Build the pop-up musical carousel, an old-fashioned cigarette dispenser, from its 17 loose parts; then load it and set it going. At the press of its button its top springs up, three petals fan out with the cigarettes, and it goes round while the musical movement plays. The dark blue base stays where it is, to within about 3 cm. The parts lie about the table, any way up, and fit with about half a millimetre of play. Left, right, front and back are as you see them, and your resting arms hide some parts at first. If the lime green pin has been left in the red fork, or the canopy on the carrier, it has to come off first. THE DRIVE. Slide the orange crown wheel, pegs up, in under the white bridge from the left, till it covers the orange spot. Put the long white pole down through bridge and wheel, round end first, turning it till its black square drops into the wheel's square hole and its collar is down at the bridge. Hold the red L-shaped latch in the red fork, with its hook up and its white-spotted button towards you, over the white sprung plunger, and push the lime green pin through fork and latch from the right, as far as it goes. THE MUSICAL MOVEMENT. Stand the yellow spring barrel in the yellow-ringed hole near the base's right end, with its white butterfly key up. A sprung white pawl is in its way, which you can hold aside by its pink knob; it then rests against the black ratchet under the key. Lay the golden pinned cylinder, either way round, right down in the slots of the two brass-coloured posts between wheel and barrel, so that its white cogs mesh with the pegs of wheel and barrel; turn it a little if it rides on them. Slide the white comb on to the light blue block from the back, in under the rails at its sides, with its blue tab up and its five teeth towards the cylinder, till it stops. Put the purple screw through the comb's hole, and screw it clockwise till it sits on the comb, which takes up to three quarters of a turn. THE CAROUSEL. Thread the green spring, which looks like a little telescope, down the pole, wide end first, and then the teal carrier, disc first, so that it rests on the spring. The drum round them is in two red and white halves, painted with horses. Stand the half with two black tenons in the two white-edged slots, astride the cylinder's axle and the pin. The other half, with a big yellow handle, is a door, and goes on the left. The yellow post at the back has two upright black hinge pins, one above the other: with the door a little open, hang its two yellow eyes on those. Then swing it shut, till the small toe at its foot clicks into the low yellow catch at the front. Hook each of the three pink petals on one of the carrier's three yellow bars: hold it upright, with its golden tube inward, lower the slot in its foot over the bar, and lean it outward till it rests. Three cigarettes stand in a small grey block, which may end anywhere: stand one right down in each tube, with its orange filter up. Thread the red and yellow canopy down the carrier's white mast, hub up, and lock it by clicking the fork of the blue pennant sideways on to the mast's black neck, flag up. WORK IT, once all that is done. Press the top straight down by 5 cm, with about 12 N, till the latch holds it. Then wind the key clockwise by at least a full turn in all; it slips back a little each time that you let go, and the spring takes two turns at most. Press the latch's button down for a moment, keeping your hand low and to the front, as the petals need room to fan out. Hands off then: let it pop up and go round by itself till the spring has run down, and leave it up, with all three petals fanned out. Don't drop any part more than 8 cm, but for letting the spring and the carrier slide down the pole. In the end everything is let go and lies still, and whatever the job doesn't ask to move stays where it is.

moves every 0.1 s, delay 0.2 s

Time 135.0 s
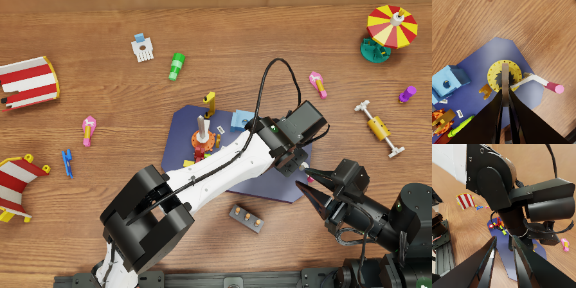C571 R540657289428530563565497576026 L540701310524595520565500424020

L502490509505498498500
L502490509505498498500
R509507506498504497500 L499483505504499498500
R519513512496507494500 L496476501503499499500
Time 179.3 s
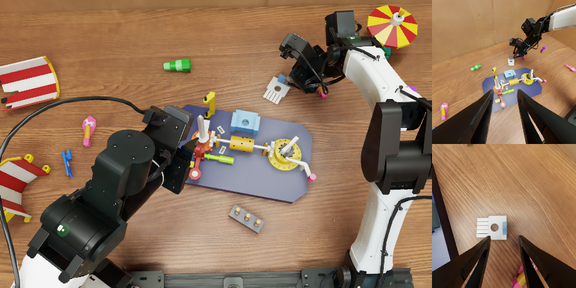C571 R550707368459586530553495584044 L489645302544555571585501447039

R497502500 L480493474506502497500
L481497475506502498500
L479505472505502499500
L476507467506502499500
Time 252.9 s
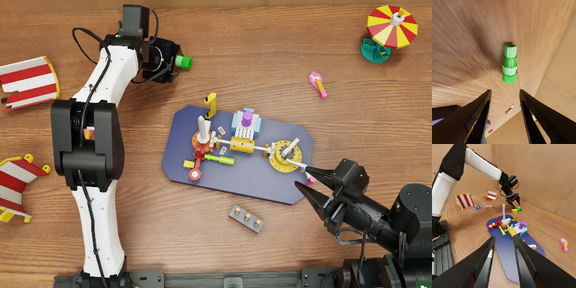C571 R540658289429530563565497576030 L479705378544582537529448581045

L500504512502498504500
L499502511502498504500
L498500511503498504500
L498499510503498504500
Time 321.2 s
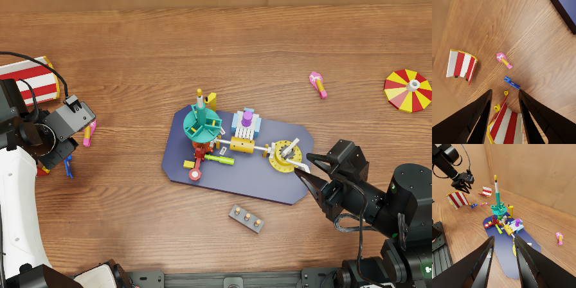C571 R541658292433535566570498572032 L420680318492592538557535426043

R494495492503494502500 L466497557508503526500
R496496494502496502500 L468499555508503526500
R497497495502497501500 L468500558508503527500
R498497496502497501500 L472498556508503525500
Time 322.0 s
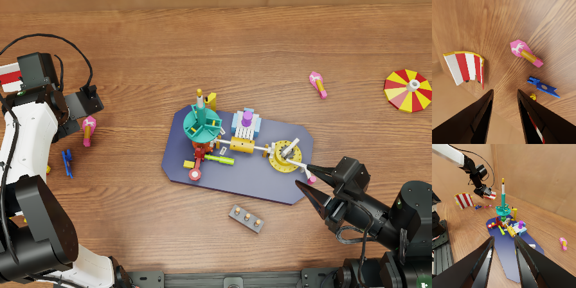C571 R540657289428530563565497576032 L410695335464589527535540415038

L480501551508502524500
L482501551509502524500
L485495542510501519500
L483491538512500515500
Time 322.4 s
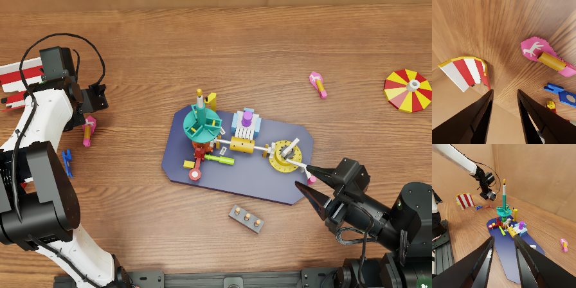C571 R540657289428530563565496576032 L407704342451585522524537410038

L481488539515500512500
L481490539515500511500
L482492535514500509500
L483491535514499509500
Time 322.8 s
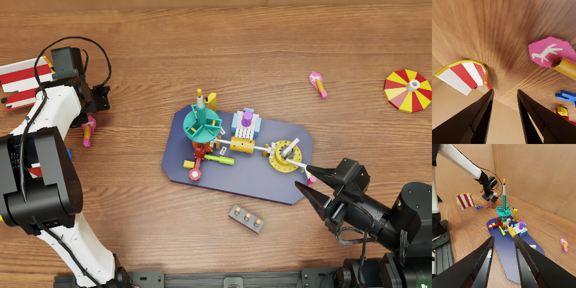C571 R540657289428530563565496576032 L405707345446582521520537409038

L483489535515499509500
L481488535516498509500
L481488533515498509500
L480488532515498509500
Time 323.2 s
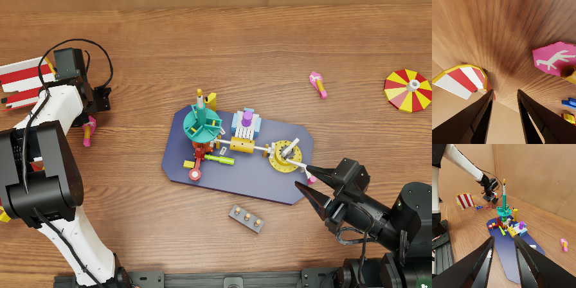C571 R540657289428530563565496576032 L404710346446581521518536408038

L482486532515498508500
L484484531515498508500
L485483531516498508500
L486483530515498508500
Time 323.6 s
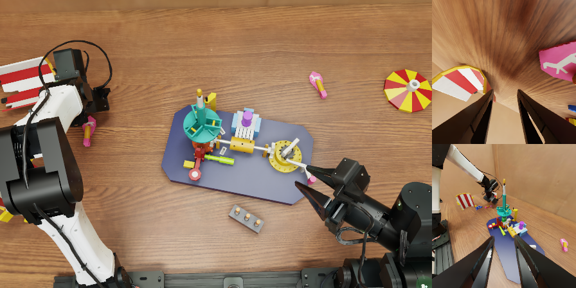C571 R540657289428530563565496576032 L403711347445581521518536408038

L486484529515498507500
L486484529515498507500
L488485526514499506500
L490487522512499505500
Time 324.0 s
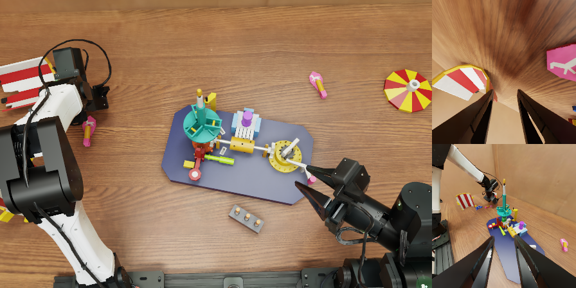C571 R540657289428530563565496576032 L402710349443579523517539409038

L493489518510499504500
L496492514508500503500
L498494510506500501500
L500497505503500500500
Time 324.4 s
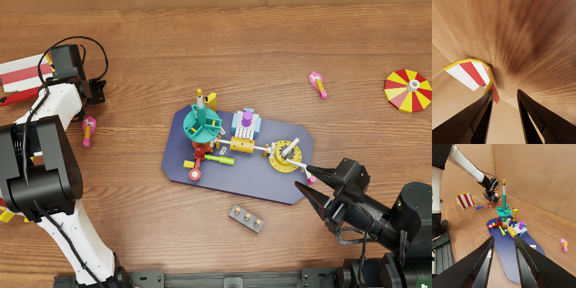C571 R540657289428530563565496576032 L400708353440575528516546413038

L500499503
L500499503
L500499502
hold
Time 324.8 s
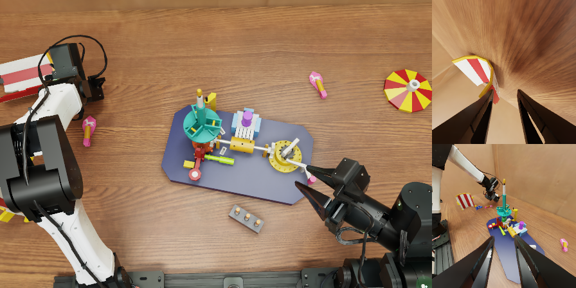C571 R540657289428530563565496576032 L400707354439574530516548414038

hold
hold
L502496504496500500500
L504492506492499501500
L504489508490498502500
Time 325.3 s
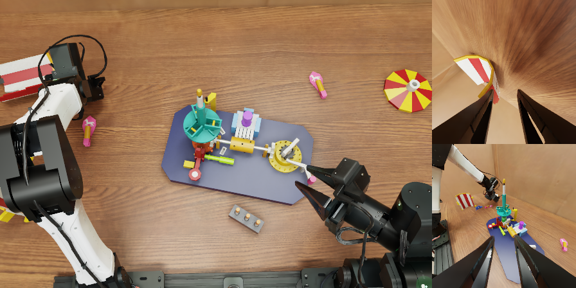C571 R540657289428530563565496576032 L399707354440574529516547413038

L503488508490497503500
L503489510487497504500
L502489512485496505500
L500489515485496505500
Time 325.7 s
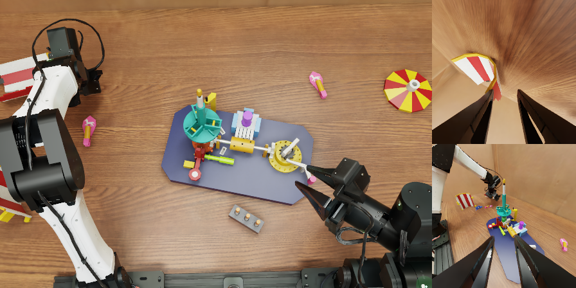C571 R540657289428530563565496576032 L399703356439578515518532407038

L499489515485496506500
L500492511492497505500
L502495508498498505500
L504497502500499503500
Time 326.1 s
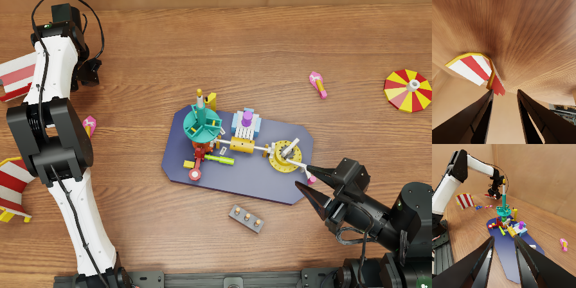C571 R540657289428530563565496576032 L397701361436577499521516404038

L505498501
L506500499
L506500499
L505500499
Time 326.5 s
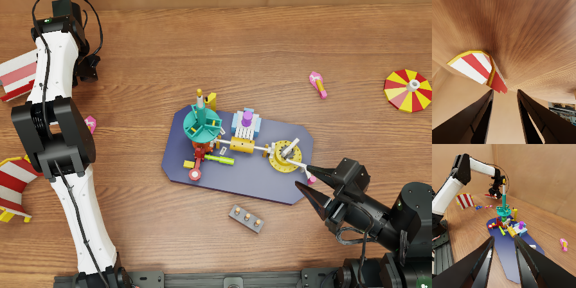C571 R540657289428530563565496576032 L397700361435576499522518404038

L503501499
hold
hold
hold
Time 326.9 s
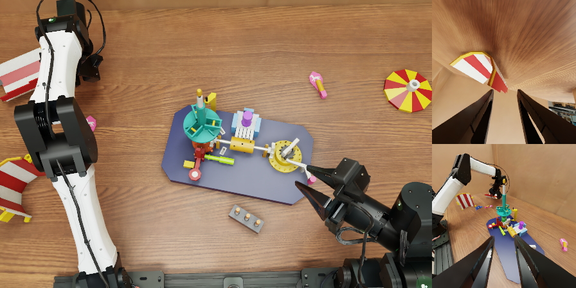C571 R540657289428530563565496576032 L398700362434575499522517404038

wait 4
L500501502502498498500
L500500505505496497500
L499499509509493495500
L499497511512492493500
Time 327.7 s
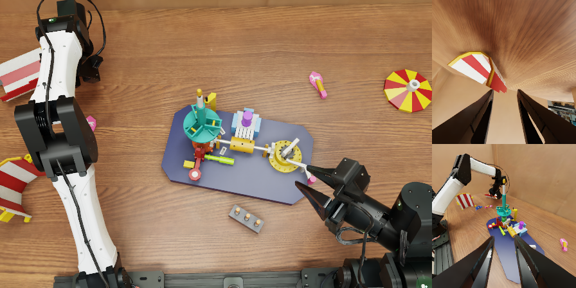C571 R540657289428530563565496576032 L398700361434575498523517404038

L500498514515490491500
L499500515517489490500
L495505512513491491500
L492509506508494493500
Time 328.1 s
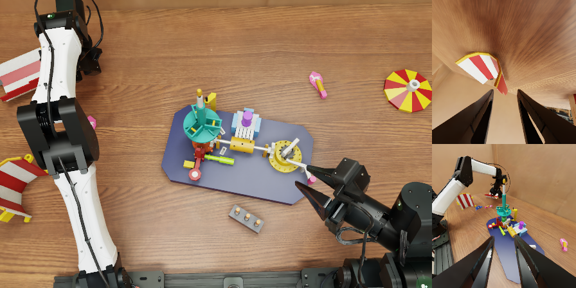C571 R540657289428530563565496576032 L399700365438579502531526409038

L491510504505496495500
L491510503504498497500
L491509504504499497500
L493509500502499497500
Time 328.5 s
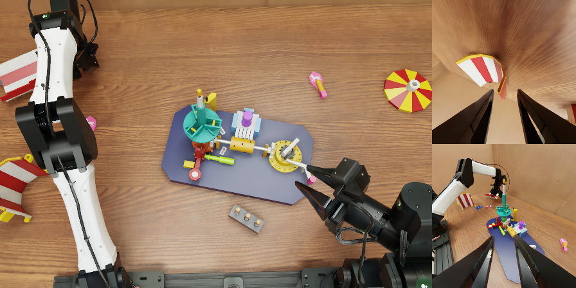C571 R540657289428530563565496576032 L397702366441580503536530412038

L493510498500499497500
L493512498
L492513499
L492512499
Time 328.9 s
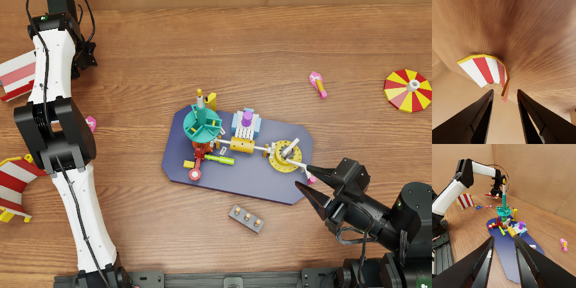C571 R540657289428530563565496576032 L396703367441580503537531412038

L494510498500500497500
L496509497499501497500
L497508497499501497500
L497506498500501497500
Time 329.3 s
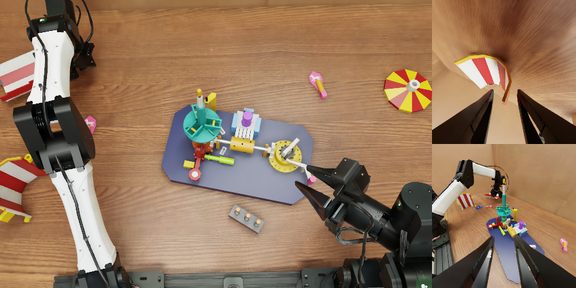C571 R540657289428530563565496576032 L395705367440580504538532413038

L497505498500501497500
L498503498
L499499500
L500497501
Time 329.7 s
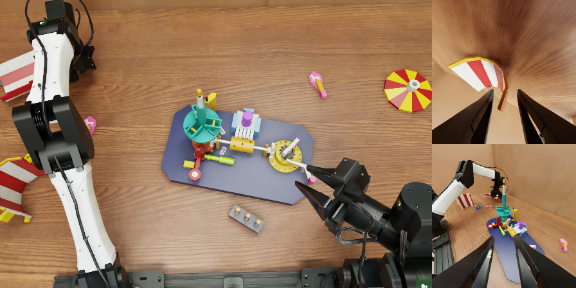C571 R540657289428530563565496576032 L394707366442582503538530412038

L500497501
L500496501
L500496501
L499495501
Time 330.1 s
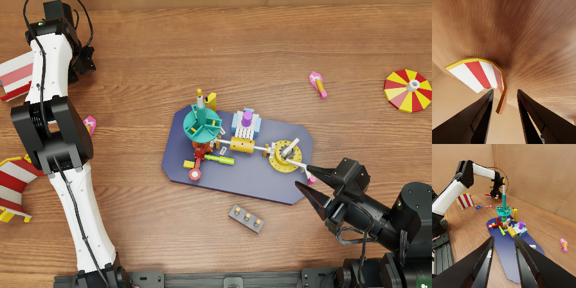C571 R540657289428530563565496576032 L394708366443582503538529412038

L499495501
L500495501
L500496501
L500496501
L500496501
L500496501
L499496501
L499496501
L499496501
L499496501
L500496501
L500496501
L499496501
L500497501501500500461
L500497501501500500461
L500497501501500500487
L499497501
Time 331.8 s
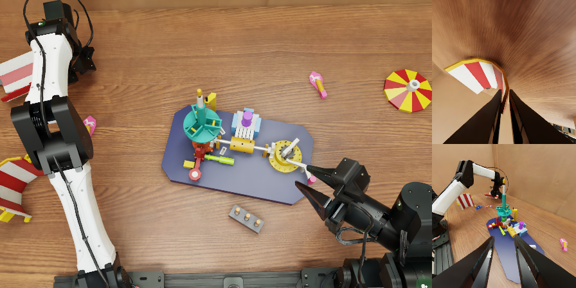C571 R540657289428530563565496576032 L394708366444583503537529412004

L499497501
L499497501
L499497501
L499497501
L499497501
L499497500
L499498500
hold
